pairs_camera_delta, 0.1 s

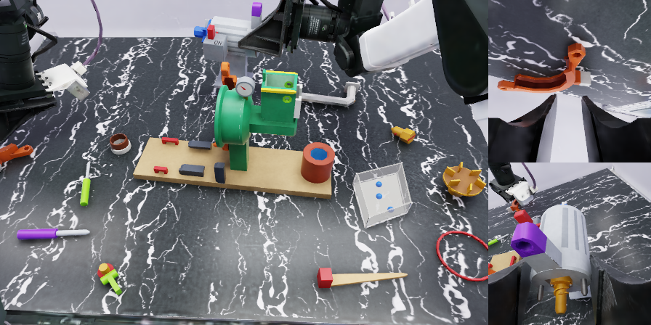R 11 -232 665, -97 -19 13, 21 -53 82, 62. L -416 -55 632, -19 77 62, 60 58 -54, 29. Camera 483, -2 -67 -74

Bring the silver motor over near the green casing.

R: position x=-4 y=+24 z=+25 rotation rx=-5.3 ry=+0.8 rz=-1.3 grip=-41 | L: grip=+1
